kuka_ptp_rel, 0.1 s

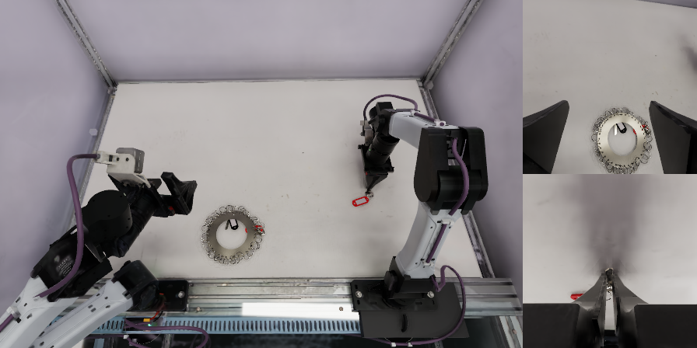R joints 0 115 75 -51 -2 1, 319 -301 13, -1 2 -100, -1 -100 -2, 7. L joints -42 22 38 -32 -24 -23, 196 208 253, 92 -28 -26, -21 -94 27, 88. Camera -122 9 848, 49 1 -87, 0 -100 -1

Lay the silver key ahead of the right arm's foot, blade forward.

R: PTP_REL {A1 -0.02, A2 0.07, A3 -0.06, A4 0.15, A5 0.01, A6 -0.01}
R: GRIP(0.0)
